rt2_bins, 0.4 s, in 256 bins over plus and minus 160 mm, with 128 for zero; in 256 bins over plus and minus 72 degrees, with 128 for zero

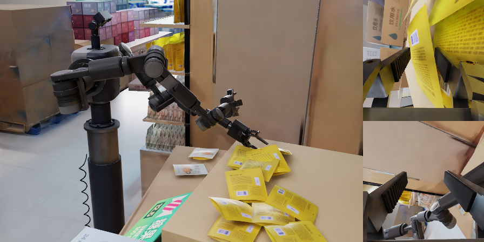R 688 -18 460, 24 96 -12, 26 -18 -95, 63. L 833 -47 231, 82 -45 -36, -44 -9 -89, 43. Camera 615 -1772 988, -10 93 -34, 99 11 0

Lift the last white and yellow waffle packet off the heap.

0 128 128 128 128 128 128 30 129 127 137 125 121 128 178
